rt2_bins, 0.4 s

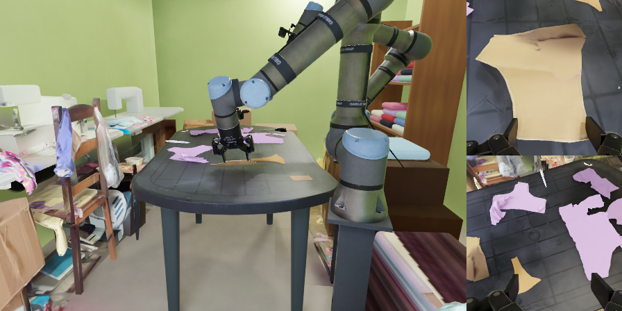R 370 -355 426, 48 2 -88, 3 -100 -1, 88. L 418 170 90, -2 -47 -88, -98 -18 12, 83. Camera 71 1158 387, 33 -91 -26, -94 -34 0

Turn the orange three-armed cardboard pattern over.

0 128 128 128 128 128 128 0 128 128 144 146 137 129 49
